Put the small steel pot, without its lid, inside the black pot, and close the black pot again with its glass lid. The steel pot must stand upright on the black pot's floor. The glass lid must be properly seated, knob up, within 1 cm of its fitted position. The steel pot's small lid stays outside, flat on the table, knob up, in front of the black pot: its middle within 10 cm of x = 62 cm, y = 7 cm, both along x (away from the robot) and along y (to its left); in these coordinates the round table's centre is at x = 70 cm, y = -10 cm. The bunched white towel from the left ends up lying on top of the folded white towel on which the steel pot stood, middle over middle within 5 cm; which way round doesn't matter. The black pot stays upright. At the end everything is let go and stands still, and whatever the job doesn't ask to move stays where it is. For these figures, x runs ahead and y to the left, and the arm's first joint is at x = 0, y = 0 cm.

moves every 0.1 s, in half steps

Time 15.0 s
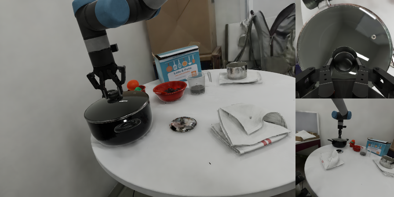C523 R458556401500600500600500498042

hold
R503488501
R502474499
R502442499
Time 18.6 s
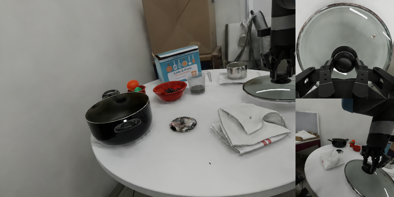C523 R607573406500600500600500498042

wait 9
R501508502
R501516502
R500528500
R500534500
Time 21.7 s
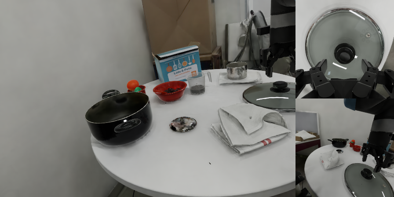C523 R608569407500600499600500498069

R499404572502502499480
R497426617502502499483
R498442640
R496464664
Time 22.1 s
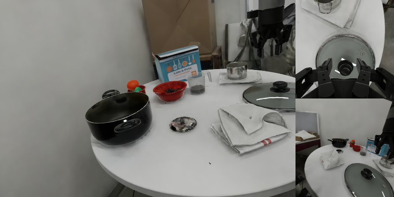C523 R607556428500600499600500496050

R496476664
R496494657
R495502649
R497516621
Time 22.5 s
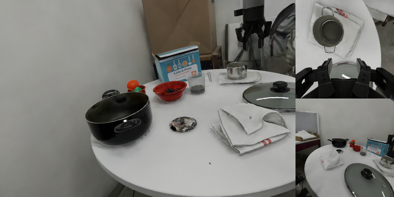C523 R607555457500600500600500496050

R496522601
R496522565
R495516548
R496508520
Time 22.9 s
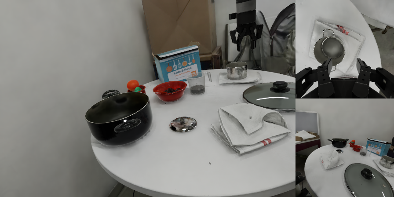C523 R607558469500600500600500496050

R496504508
hold
hold
hold
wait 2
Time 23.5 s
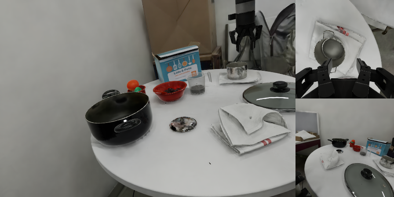C523 R607559469500600499600500497050

hold
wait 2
R500514500500502500490
R500528500500502500490
R500560500500502500491
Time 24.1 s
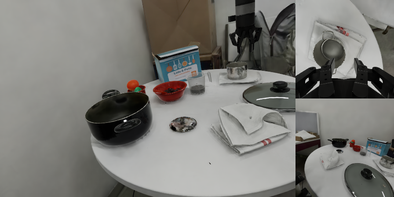C523 R607561469500600500600500496040

R500580500
R499586498
R501574497
R501554496
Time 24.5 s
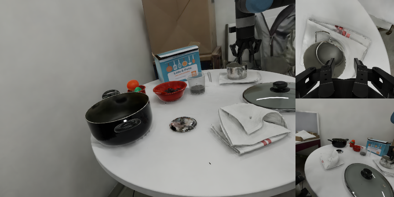C523 R607574469500600500600500495040

R501542497
R501524497
R501516497
R502506499
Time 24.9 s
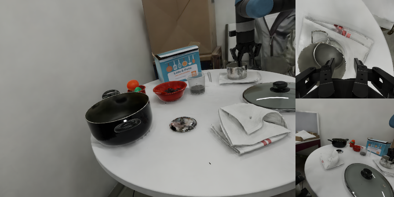C523 R607578469500600500600500495040

R502506499
R500504500500500500460
R502504499500500500460
R502504499500500500463
